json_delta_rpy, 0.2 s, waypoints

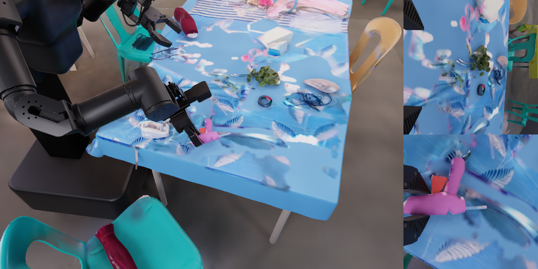R 523 -204 41, 30 21 -93, 47 -88 -4, 35. L 373 228 155, 81 -13 -57, -15 -99 2, 108. Camera 653 -825 817, -12 63 -76, 99 16 -2

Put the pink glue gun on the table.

{"right": {"position": {"x": -0.9, "y": -1.1, "z": -18.5}, "rotation": {"roll": -0.5, "pitch": 0.3, "yaw": 0.1}, "grip": 0.00}}
